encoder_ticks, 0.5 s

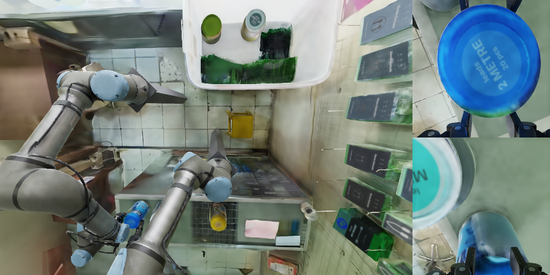R joints 101 -118 -112 -36 78 -104, -595 -232 392, -12 16 -98, -91 -41 5, 41. L joints -227 -137 -77 -51 93 -72, -644 -122 387, -4 -13 -99, -91 -40 9, 40. Camera 242 -41 1257, -18 -10 -98, 70 -71 -6
3197,710,770,1642,2939,869,41,-540,493,1176,1466,3102,1231,40

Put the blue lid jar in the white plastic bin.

3193,721,779,1625,2937,866,40,-536,503,1185,1450,3104,1233,40
